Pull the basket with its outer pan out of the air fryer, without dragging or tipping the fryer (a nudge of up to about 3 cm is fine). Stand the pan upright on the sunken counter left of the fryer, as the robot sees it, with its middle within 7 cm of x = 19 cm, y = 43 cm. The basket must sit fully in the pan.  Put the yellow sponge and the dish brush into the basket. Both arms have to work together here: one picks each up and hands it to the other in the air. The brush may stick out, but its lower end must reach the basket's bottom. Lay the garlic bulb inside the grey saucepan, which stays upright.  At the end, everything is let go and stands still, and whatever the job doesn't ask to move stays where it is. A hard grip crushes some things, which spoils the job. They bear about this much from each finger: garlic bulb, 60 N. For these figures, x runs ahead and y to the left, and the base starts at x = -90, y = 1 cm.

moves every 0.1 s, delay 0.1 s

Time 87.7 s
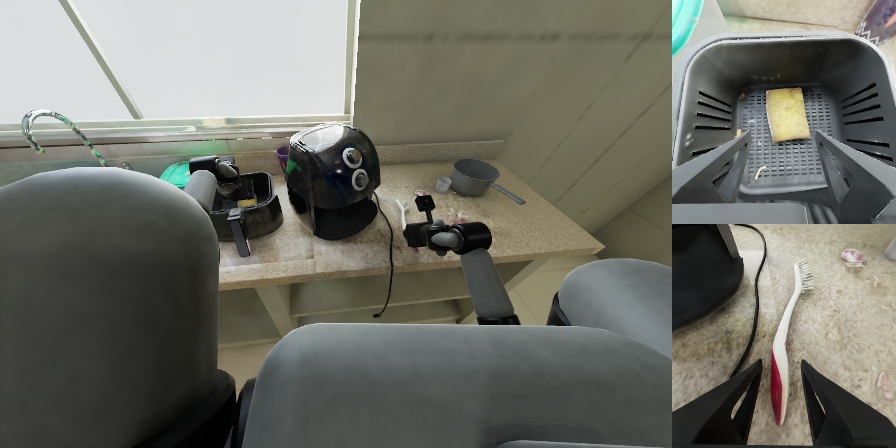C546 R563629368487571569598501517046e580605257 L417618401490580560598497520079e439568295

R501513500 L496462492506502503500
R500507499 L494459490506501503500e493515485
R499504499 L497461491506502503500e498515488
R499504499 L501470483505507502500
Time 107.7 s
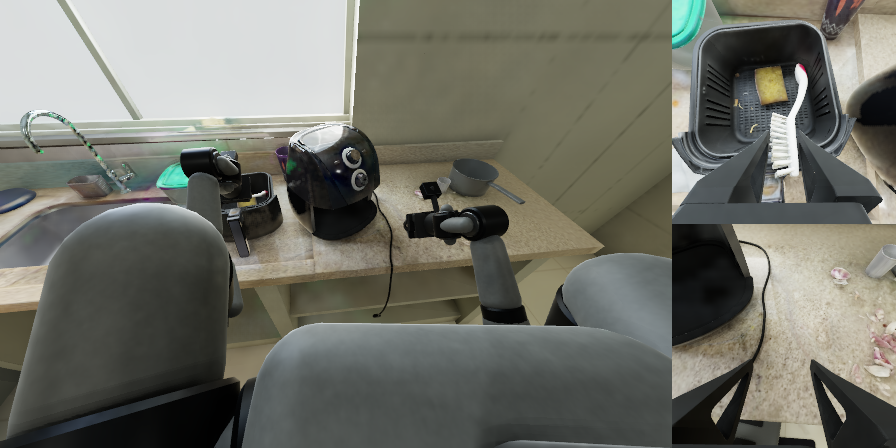C546 R563614365488572569598500517068e580604261 L427607384490581558598499517054e448587286

L500497502501500500511
L501497502
L500497502
L500498501
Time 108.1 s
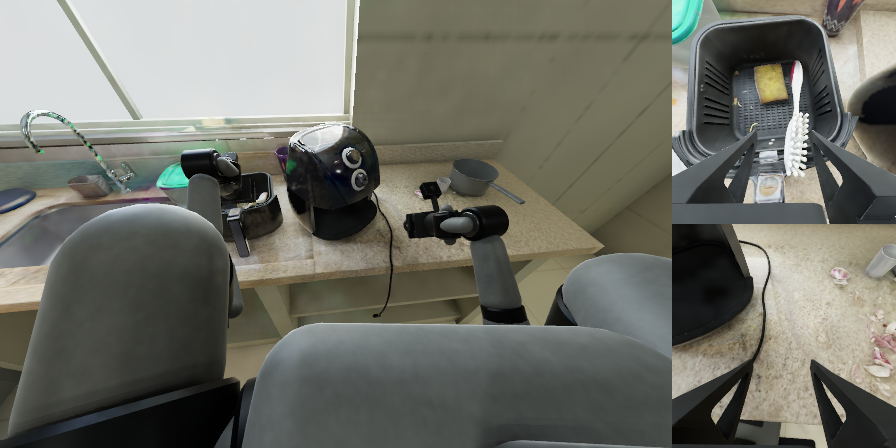C546 R563614365488572569598500517068e580604261 L427608384491581558598499517065e448587286

hold
hold
L500483492
L501466482
L488462480507502503500
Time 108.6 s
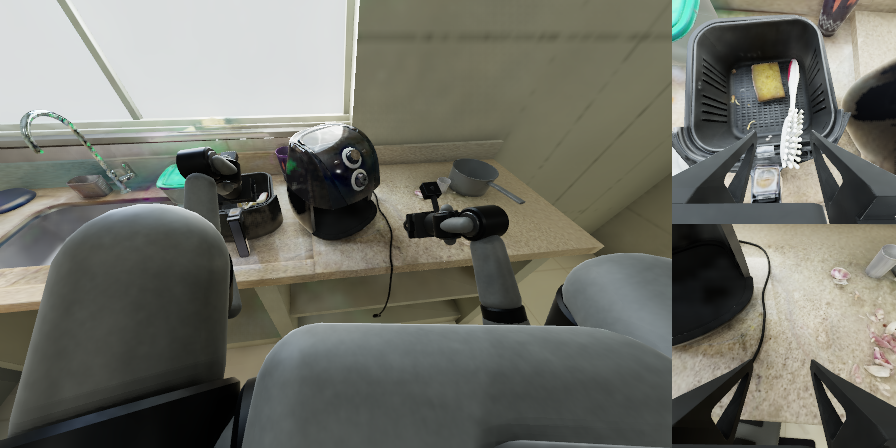C546 R562615365488571569599500517068e580604261 L428602382492581559599497517065e445587283

L479469481512503504500
R502499501 L477486483512504503500
L483496487510505501500
R501502500 L485497490508503501500e490505474
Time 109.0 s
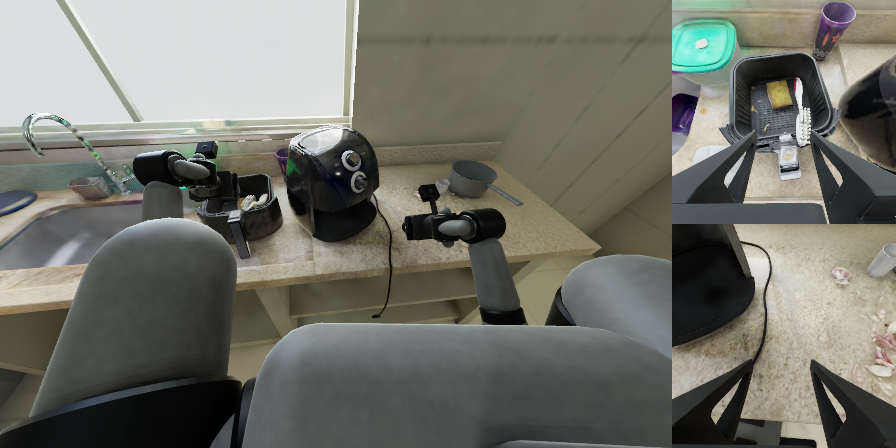C546 R562617365487572569598501517068e580605260 L420594376493569572599498511065e436588272

L488495492507502502500e496505481
L495497497504502501500
L496499497503502501500
L493496497504501501500
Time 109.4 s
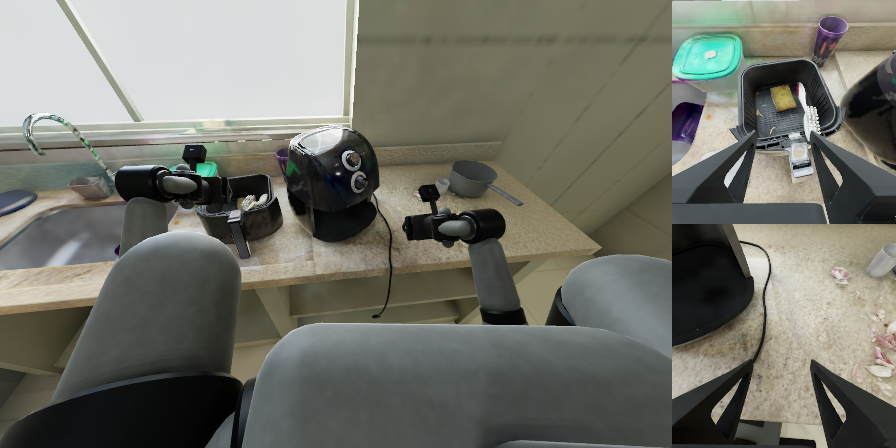C546 R562617365488571569598501517068e580605260 L417593374495563577600499508065e433590265

L493496496504501501500
L495497497504502501500
L494496497504502501500
L494496496504501501500
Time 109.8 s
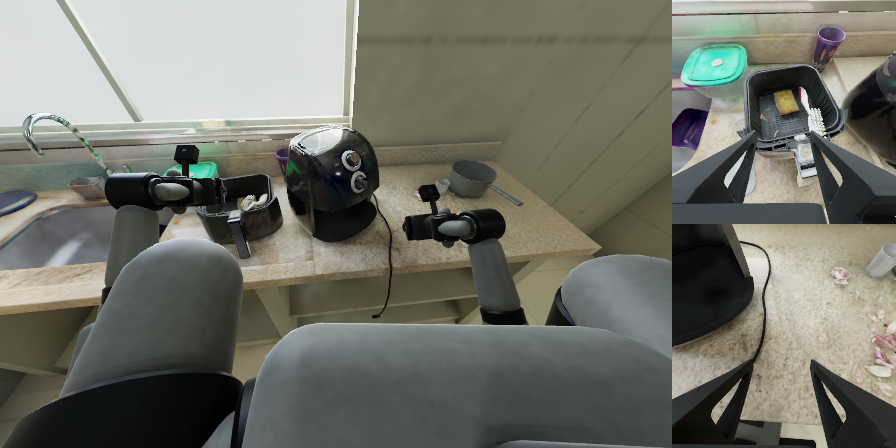C546 R562617365488571569598500517068e580605260 L413591373495559581600499507065e432590261

L497497497
L501498499
L501498500
L501497500
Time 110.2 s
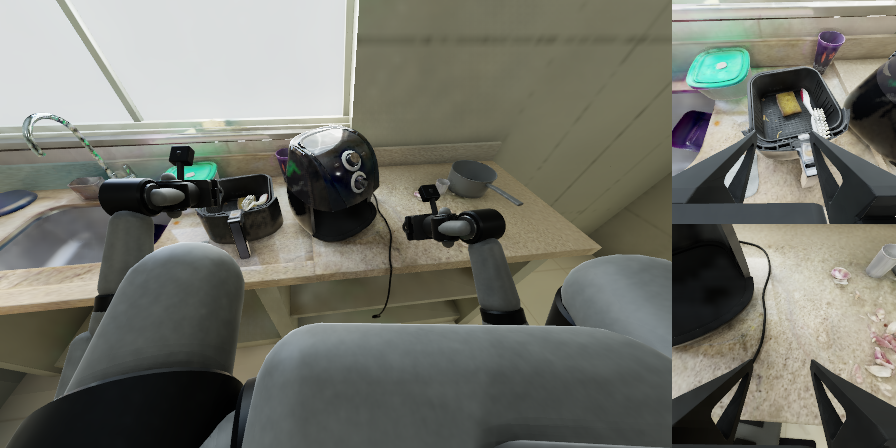C546 R562617365488571569598500517068e580605260 L413591372495557582600500506065e432590259

L501498500
L501498500
L501498500
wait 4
B505499500
B509497500
B514495500
B516493500
B517492500
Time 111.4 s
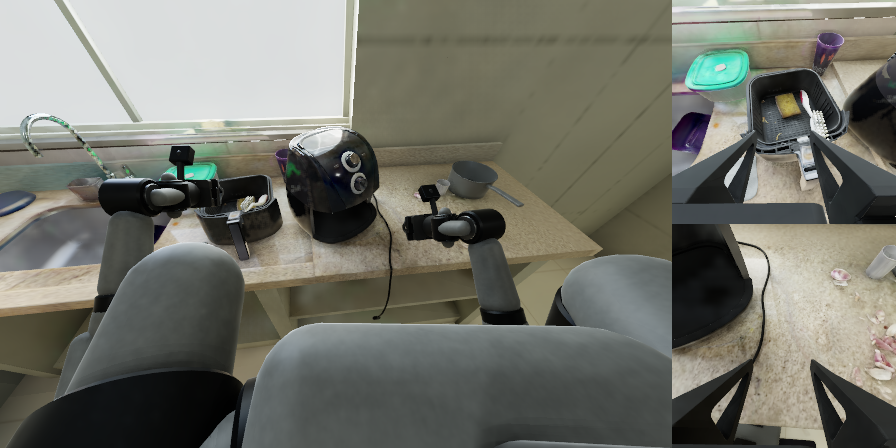C546 R562617365488571569598500517068e580605260 L413591372495557582600500506065e432590259

B517492500
B517492500
B517491500
B517491500
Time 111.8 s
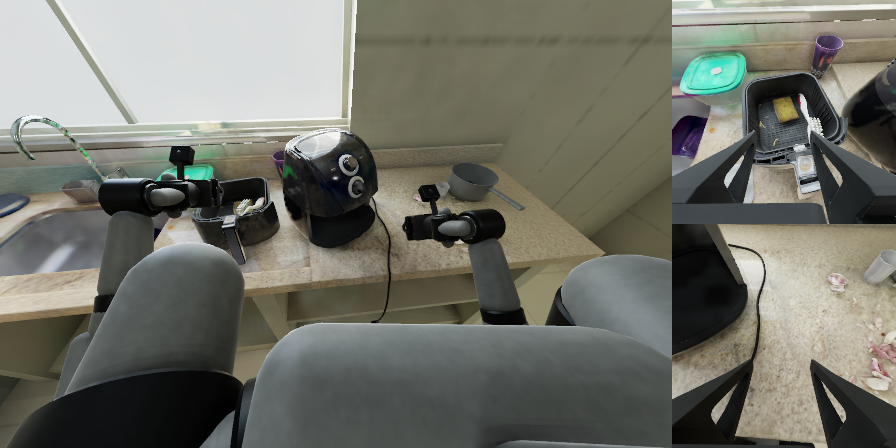C546 R562617365488571569598500517068e580605260 L413591372495557582600500506065e432590259

B517491500
B518492500
B518492500
B517492500
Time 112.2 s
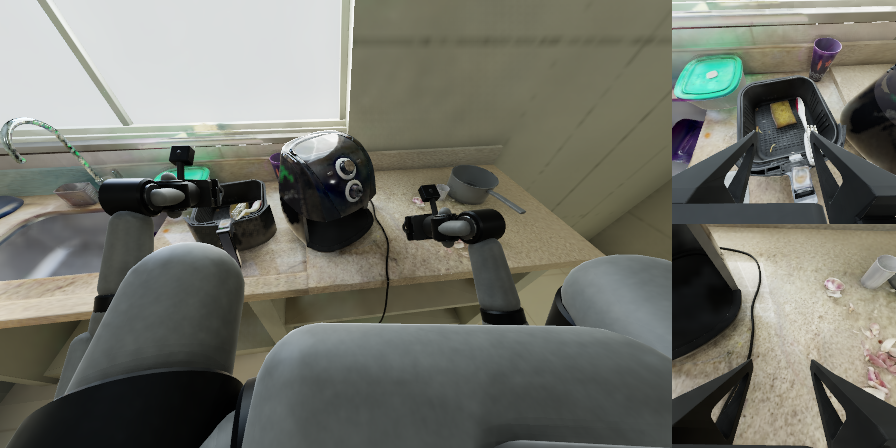C546 R562617365488571569598500517068e580605260 L413591372495557582600500506065e432590259

B517492500
B517491500
B517491500
B517491500
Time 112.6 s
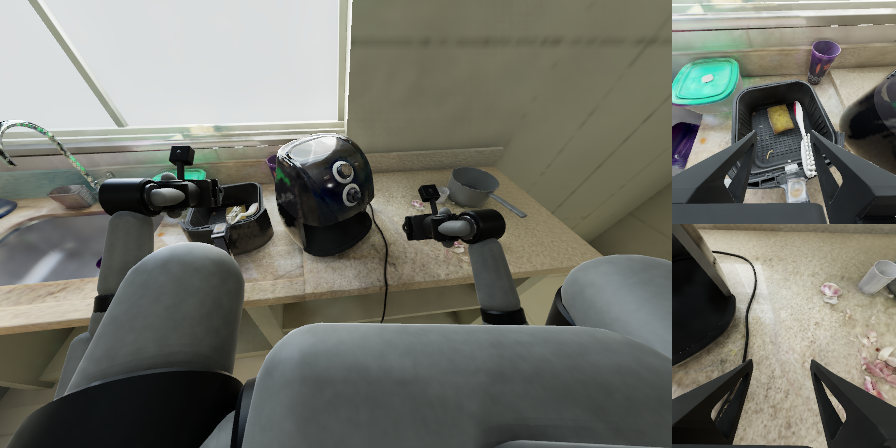C546 R562617365488571569598500517068e580605260 L413591372495557582600500506065e431590259

B517492500
B517492500
B517492500
B517492500
